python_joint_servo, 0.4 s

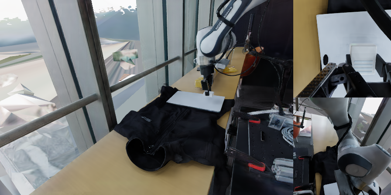R joints -27 30 3 -116 -7 140 -19, 512 -243 68, -14 0 -99, 0 100 0, 42. Camera 338 575 418, 55 -72 -41, -81 -57 -9
arm.servo_j([-0.476, 0.523, 0.052, -2.027, -0.116, 2.442, -0.338])
arm.gripper.move(0.042)

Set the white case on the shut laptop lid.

arm.servo_j([-0.490, 0.583, 0.052, -1.993, -0.121, 2.472, -0.372])
arm.gripper.move(0.001)
